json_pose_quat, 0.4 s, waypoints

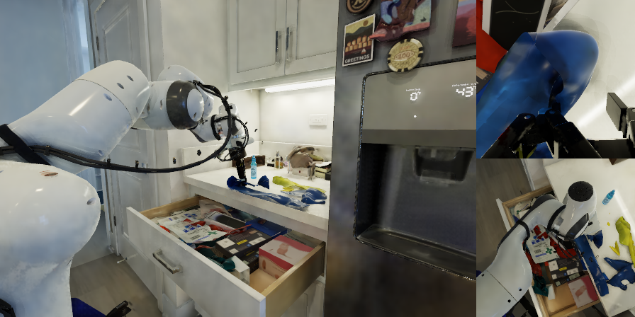R 808 46 26, 15 -16 -98, 91 40 7, 51. Camera -112 -374 293, 89 43 -16, 44 -90 0
{"arm": {"position": [0.808, 0.046, 0.026], "rotation": [0.108, 0.547, 0.830, -0.026], "gripper": 0.051}}

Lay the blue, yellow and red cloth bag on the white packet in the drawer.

{"arm": {"position": [0.816, 0.045, 0.025], "rotation": [0.117, 0.545, 0.830, -0.015], "gripper": 0.000}}
